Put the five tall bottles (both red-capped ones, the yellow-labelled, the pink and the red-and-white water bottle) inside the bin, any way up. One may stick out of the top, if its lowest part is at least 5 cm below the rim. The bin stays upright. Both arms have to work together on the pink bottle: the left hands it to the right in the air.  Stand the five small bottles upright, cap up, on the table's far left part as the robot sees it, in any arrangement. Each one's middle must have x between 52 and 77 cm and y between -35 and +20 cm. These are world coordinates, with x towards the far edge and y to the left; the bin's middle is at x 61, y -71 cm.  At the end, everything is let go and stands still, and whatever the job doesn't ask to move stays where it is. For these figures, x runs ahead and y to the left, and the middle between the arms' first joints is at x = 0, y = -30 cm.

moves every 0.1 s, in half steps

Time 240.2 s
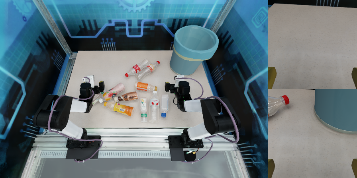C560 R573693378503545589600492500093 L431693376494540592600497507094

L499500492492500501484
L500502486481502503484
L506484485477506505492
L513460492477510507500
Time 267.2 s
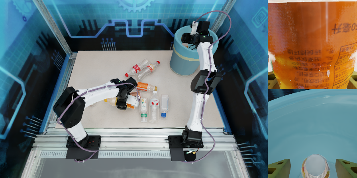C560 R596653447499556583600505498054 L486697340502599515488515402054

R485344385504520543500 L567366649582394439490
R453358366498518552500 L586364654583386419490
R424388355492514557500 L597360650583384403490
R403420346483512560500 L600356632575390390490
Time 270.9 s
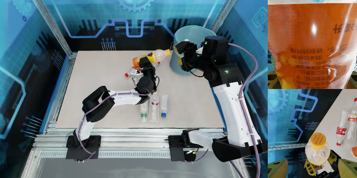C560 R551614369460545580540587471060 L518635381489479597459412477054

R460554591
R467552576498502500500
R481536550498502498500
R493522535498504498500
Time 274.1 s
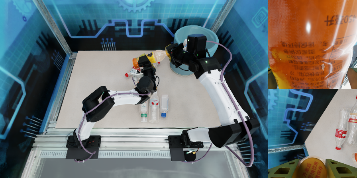C560 R545625381460549577541585467029 L518635381490480597459412477083

R500492498
R500494498
R500496498 L496498489502496500500
L491496476502494498500
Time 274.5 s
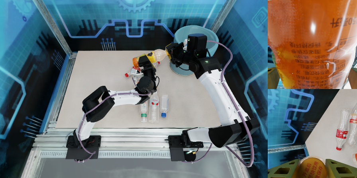C560 R545624381460549578541585468029 L519635380490479597460411477083

L493502448504494501500
L491510426504494501500
L490520418504498515500
L486518419506500527500
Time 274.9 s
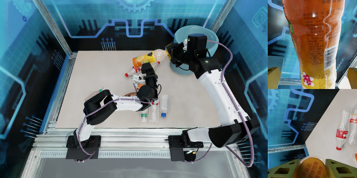C560 R545624381460549578541585468029 L522637371494478597465409477083

R511504494503490480490 L477516440510502554500
R522510489504478460490 L474512458515504573500
R548500491507470436490 L475520476520510600500
R575498497509464423490 L482528487523514621500
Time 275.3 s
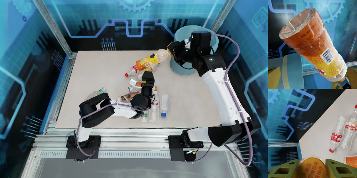C560 R548620381462551577559578478029 L520644362510475596505403475083

R607486502513464409490 L479544503525516633500
R623478500514464403490 L482556515524518639500
R628470495515464399490 L483574520521522645500
R625470490515464399490 L485588518518526648500
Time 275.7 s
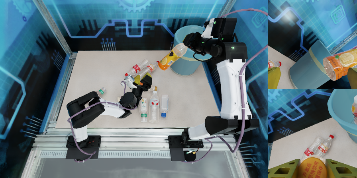C560 R566610383474553581586551494029 L515651364531480593555424466083

R607482488508462406490 L476600513517534646500
R595490490503462413490 L468608509515542646500
R568500494498470433490 L450618499511552641500
R551510495495478453490 L437622489508560635500
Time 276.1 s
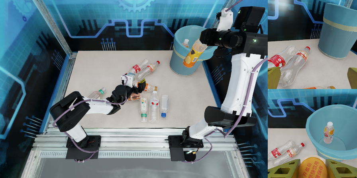C560 R585601383487553584599506511029 L506665367554509584584486447083

R525520498492486475490 L416624469504572624500
R514520502493494491490 L402622453499580615500
R504522503492498499490 L386614426492584596500
R503522505492500503490 L377606405486586581500
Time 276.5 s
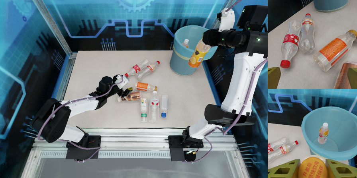C560 R587600382488553584599498515029 L491676366563539567564523426083

R503522505492500503490 L381592391480574556500
R503522505492500503490 L389580389474562537500
R503522505492500503490 L416562409477544519500
R503522505492502503490 L439548432483528508500
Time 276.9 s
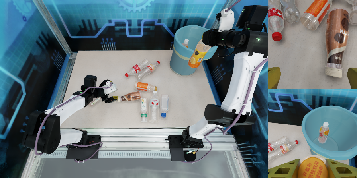C560 R587601382488554583599499515029 L470686354567560544534527410083

R504518503493502503490 L470544459488516502500
R504512501 L485542480492506501500
R504508501 L495530491494502499500
R502508500 L495524495
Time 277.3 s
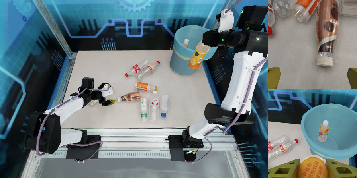C560 R587602383488555582599499515029 L468689350568562539530525408083

R500508500 L496520499
R498508502 L496520499
R500506500 L496520499
L496520499
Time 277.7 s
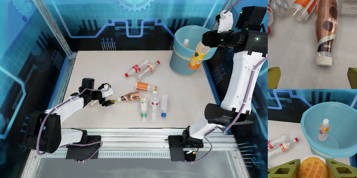C560 R587603383488557582599500515029 L467690350568563538530523407083

L496514501
L497504506
R498496500 L499496508
R498496500 L501496506
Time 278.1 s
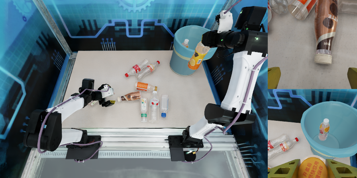C560 R587603383488557581599500515029 L467691350568563538530523407083

R500496500 L500500502
R500496500
R500496500
R500496500
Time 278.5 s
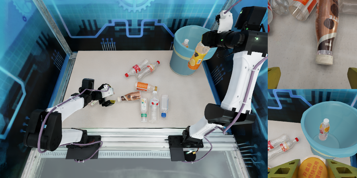C560 R587603383488557581599500514029 L467691350569562538530523408083

R500496500
R500468500514502498490 L508516499494504501483
R502438502529504498490 L518532501488508502483
R506402503547508495490 L534560503475514504491
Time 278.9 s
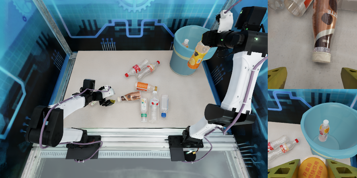C560 R588602383488554583599500514029 L467696349568565533530517406067

R508368499562510493490 L547572509471518508500
R516364515567512488490 L554562516477520507500
R527372534565516485490 L548548517483516506500
R544412569551520483490 L534528513490512502500
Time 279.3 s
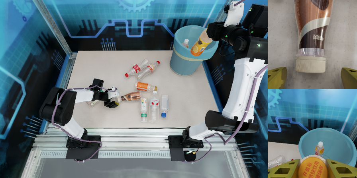C560 R588588385492531595599494510029 L473709350568572516522501402067

R557446595537522483490 L527516512496508501500
R565492621521524483490 L519500511500506500500
R571528638509526481490 L515492510
R571552634499526480490 L514488512
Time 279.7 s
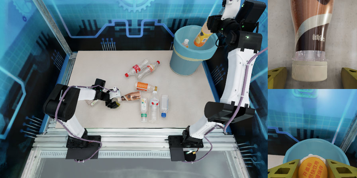C560 R594590401499526596599490504029 L475712350567573513520499402067

R567554623497524479490 L514488512
R554554611495522479490 L513490510
R547558608495520479490 L513490510
R536574600490518484490 L511492506
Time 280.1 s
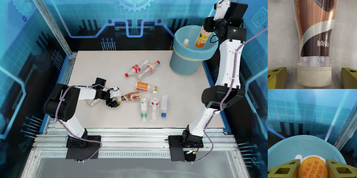C560 R603607422509535593599484496029 L476710351568572514519501402067

R526590595488514488490 L506496499
R517606579482514495490 L501502494
R512614567478512501490 L499502494
R512612552477514507490 L499502496
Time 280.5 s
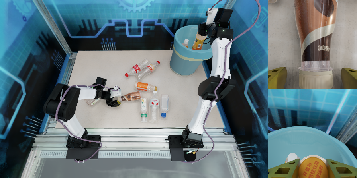C560 R606625434512545588599484495029 L476710352568572514518502402067

R514612541476516511490 L499502496
R515616533478516515490 L499502496
R517614533482518515490
R524598542492516515490
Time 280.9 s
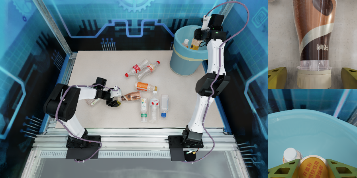C560 R608641439512555583599492491029 L476710351568572513518501402067

R529586551502516514490
R530568559510512512490
R535550562519510507490
R531548547514508504490
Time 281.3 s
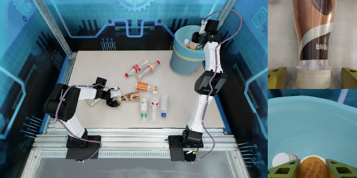C560 R610651444512556582599498487029 L476710351568572513518500402067

R523554534503504505490
R515548524
R509544522496502501490
R508526517
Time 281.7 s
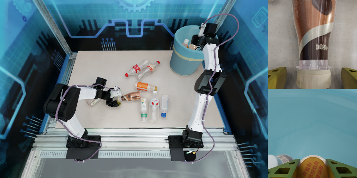C560 R612658447512556582599500485029 L476710351568572513518500402067

R508512515
R505510507
R505508507
R505512505
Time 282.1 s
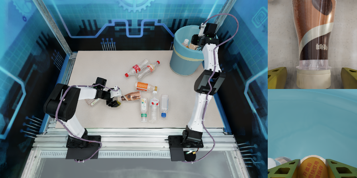C560 R612658448512556582599500485029 L476710351568572513518500402067

R505512505
R505512505
R505510505
R504506503
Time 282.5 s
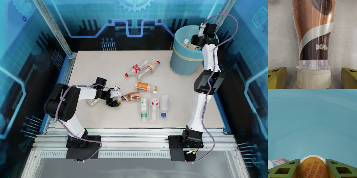C560 R612659449512556582599500485029 L476710351568572513518500402067

R502502498
R503500496
hold
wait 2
R500500498500500500526 L500500500500500500460
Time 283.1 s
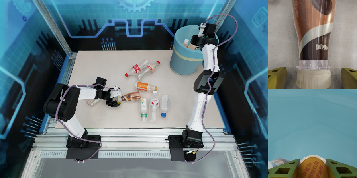C560 R612660449512556582599500485030 L476710351568572513518500402057

R500500498500500500526 L500500500500500500460
R500500498500500500523 L500500500500500500460
L500500500500500500465
R502492498 L500500500500500500465
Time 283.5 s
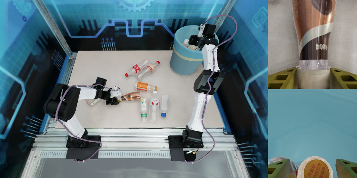C560 R612661449512557581599500485054 L476710351568572513518500402036

R502488500 L500500500500500500465
R502486500
R501480494 L495494491496500501490
R500474488500500498500 L490486482492502503490
R495444479505498497500 L482460485495504507490
R488410472509498493500 L475432492499506508490
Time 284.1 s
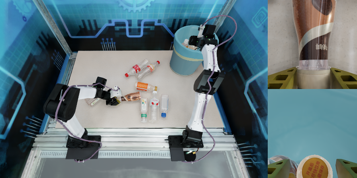C560 R612661448512558581599500485054 L476709349567574509517497401036

R459372466514492486500 L465402529518508517490
R432344466521484479500 L456386566533510523490
R396346468521476469500 L437390600541508540490
R360362475518470462500 L418402615542506555490
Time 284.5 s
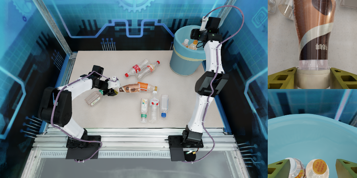C560 R608643444513550586599495488054 L473693360564575517512512401036

R337398478511466455500 L391424619538504572490
R336430476505464450500 L371448618530502583490
R343470469496464443500 L348476611520500600490
R350496464489464436500 L333484605512500611490
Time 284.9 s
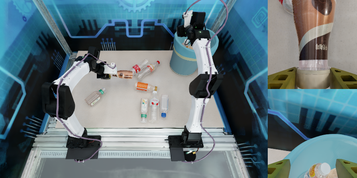C560 R577632441504545589596472510054 L459676385534587536499539408036

R352524460484464431500 L324480599506504622490
R355548456479462426500 L316472594501508630490
R360570447475460424500 L311464585494508637490
R367578442475458424500 L307456577489506644490
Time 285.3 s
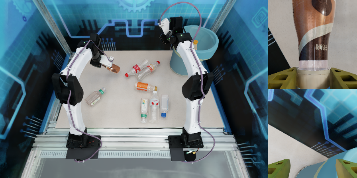C560 R555639436500552586580449531054 L442672403493590542475539411036

R374576433477456424500 L313458561483500639490
R379570428479454424500 L323460549478494632490
R380564422483452425500 L354482531479490604490
R381562418485448425500 L382500519478488580490
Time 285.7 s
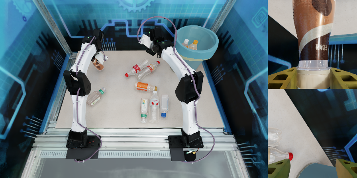C560 R530657425500564577543430557054 L421669418445573540456515412036

R384564410487446427500 L419516504482488552490
R384562408490446428500 L443522502489490535490
R387566402492444432500 L459518492492492525490
R389562403495444437500 L463514490493492521490
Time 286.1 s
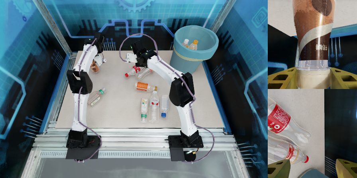C560 R510672410500570571500429570054 L416674419437569535455504411036

R391564401496444443500 L465508489495492519490
R395562404498444447500 L467496491497492518490
R407560416499452455500 L467496491497492518490
R420562425500458462500 L467494491497492518490
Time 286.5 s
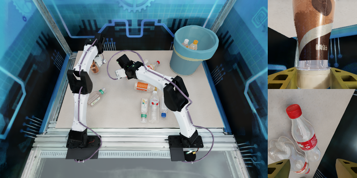C560 R493681394496573568464435567054 L416675418436569534455503411036

R448564456498472471500 L469496491497492518490
R469572477497482477500 L469496491497492518490
R487562494496492483500 L471496492498494516490
R494552497496496485500 L475500492498494512490
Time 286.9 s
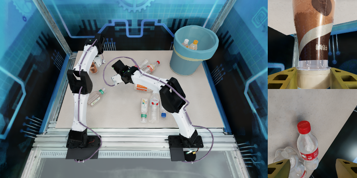C560 R488686389494574568455438564054 L414675418432566533457501410036

R500540498498496488500 L482498495499496508490
R500532498498498490500 L488494496
R498532498498498490500 L494496497
R499532496498498490500
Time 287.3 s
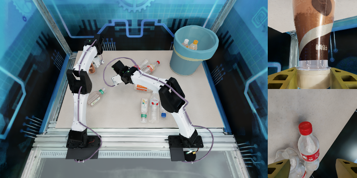C560 R488687390495574567453439564054 L411675418430564531459499409036

R499528496498498490500 L504498499
R499518496499498494500 L506498499
R497504495 L506498501
R497498495 L506496501
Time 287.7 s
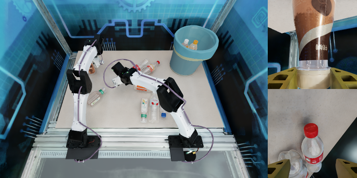C560 R488690390498574567451441564054 L411675417430564531459499409036

R497498495 L506496501
R496498497 L506494503
L506496503
L506496501
L504496503
R496510516500496500500 L502496502
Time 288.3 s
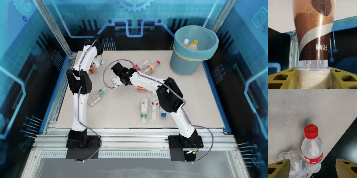C560 R488690389497574567450441564054 L411675417430564531459499409036

R489522531498492500500 L502496502
R486550556498492498500 L502496500
R481572576 L502496500
R490576579497500504500 L502496500
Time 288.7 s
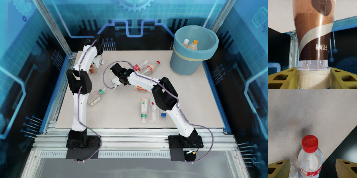C560 R485699395499575567446443562054 L411675417430564531459499409036

R496566570495502505500
R493538549497502508500
R487516534499500510500
R489504521499498508500
